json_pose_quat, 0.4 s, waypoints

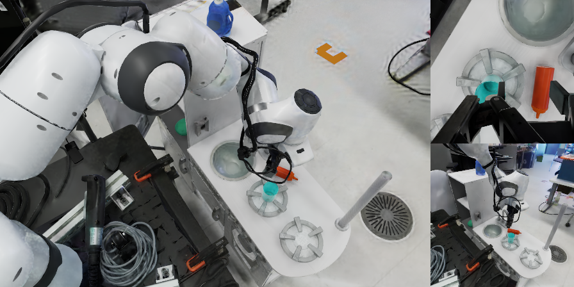R 631 51 136, -8 11 -99, 78 63 1, 56. Camera 225 -308 1113, 27 45 -86, 86 -51 0
{"arm": {"position": [0.631, 0.051, 0.136], "rotation": [0.060, -0.430, -0.900, -0.035], "gripper": 0.056}}

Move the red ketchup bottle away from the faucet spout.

{"arm": {"position": [0.710, 0.032, 0.097], "rotation": [0.057, -0.472, -0.880, -0.024]}}
